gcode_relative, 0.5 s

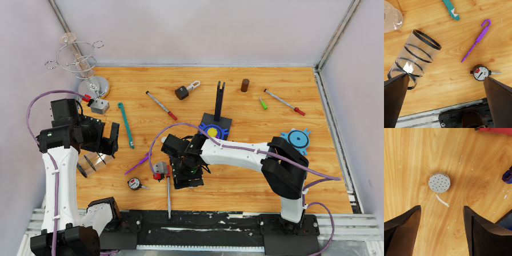R 152 30 60, -6 24 -97, 97 24 0, 55. L 218 325 204, 55 -15 -82, -26 -97 1, 93. Camera -163 7 962, 50 3 -86, 2 -100 -2

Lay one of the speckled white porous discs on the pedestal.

T1 G91 G1 X-3.5 Y-6.2 Z-2.9 A-1.3 B0.9 C0.9 S54.0
